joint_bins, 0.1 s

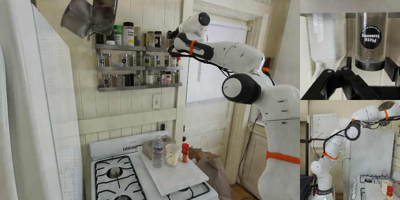R joints -28 26 14 -44 -15 154 7, 767 -279 856, 93 -36 -8, 36 93 0, 56. Camera 28 553 659, 74 -64 -23, -65 -76 1

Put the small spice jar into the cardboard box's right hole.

128 128 128 129 128 127 128 152
